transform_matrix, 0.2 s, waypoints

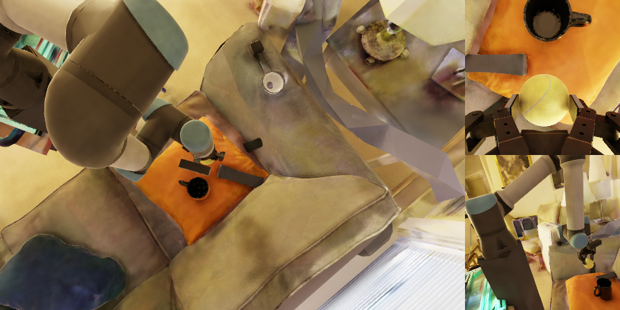R 380 271 318, 1 0 -100, -81 -59 -1, 57. Camera 571 236 1350, -13 10 -99, 61 79 0
matrix: 0.591 -0.807 0.007 0.380 -0.807 -0.591 0.001 0.271 0.004 -0.006 -1.000 0.318; gripper: 0.057

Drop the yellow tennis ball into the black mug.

matrix: 0.598 -0.801 0.005 0.404 -0.801 -0.598 -0.001 0.232 0.004 -0.003 -1.000 0.314; gripper: 0.017
